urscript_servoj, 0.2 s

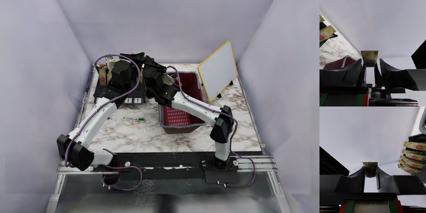R joints 57 110 105 -2 60 110, 410 84 392, 99 -6 -9, -7 23 -97, 31. L joints -28 77 75 -4 -21 -79, 410 123 403, 99 -11 -9, 6 -23 97, 60. Camera -170 39 957, 50 -1 -87, -1 -100 0
servoj([0.9991, 1.9266, 1.8359, -0.0434, 1.0554, 1.9116]) # right
rq_move(167) # right
servoj([-0.4847, 1.3392, 1.3132, -0.0701, -0.3702, -1.3839]) # left
rq_move(83) # left

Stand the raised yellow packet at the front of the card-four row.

rq_move(181) # right
servoj([-0.4878, 1.3650, 1.3216, -0.0530, -0.3737, -1.3835]) # left
rq_move(97) # left
